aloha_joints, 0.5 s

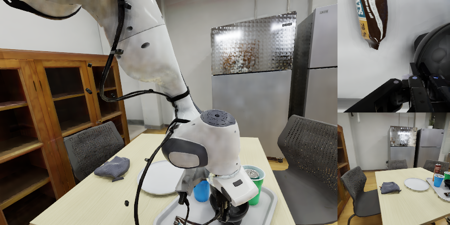R joints -29 30 -5 -131 59 171 7, 420 -340 68, 25 -4 -97, 95 -16 25, 7. Camera -12 -339 501, 92 32 -24, 30 -95 -10
[-0.510, 0.528, -0.090, -2.293, 1.027, 2.981, 0.118, 0.08]

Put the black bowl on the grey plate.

[-0.445, 0.400, -0.183, -2.384, 0.927, 2.928, 0.203, 0.00]
